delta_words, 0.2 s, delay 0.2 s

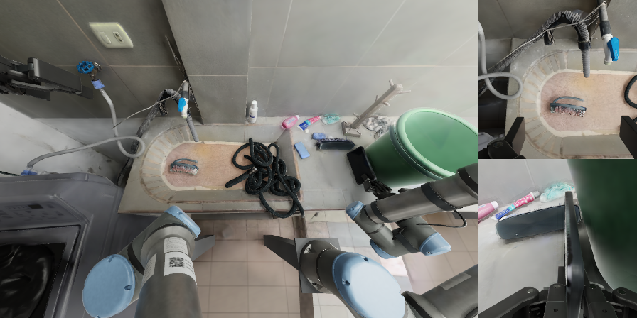R 609 687 217, -9 40 91, 97 25 -1, 13. L -357 233 255, 2 89 46, 100 -3 1, 87. Camera 750, 0 91 41, 100 0 0

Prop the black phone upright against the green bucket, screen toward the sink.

R right 3 down 1 away 1 tipaway 0 close 13 L open 1
